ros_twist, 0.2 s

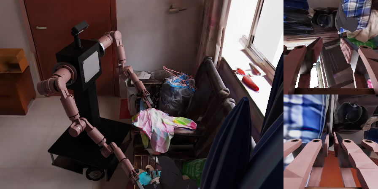R 627 -558 288, 78 -56 -27, 22 -16 96, 9. L 520 -67 543, 70 -64 -33, -24 23 -94, 38. Camera 939 -1419 1594, -28 78 -56, 94 34 0

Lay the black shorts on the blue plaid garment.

right_twist: {linear: {x: 0.002, y: 0.001, z: 0.000}, angular: {x: 0.00, y: 0.04, z: 0.00}}
right_gripper: {position: 0.024}
left_twist: {linear: {x: 0.000, y: 0.000, z: 0.000}, angular: {x: 0.00, y: 0.00, z: 0.00}}
left_gripper: {position: 0.040}
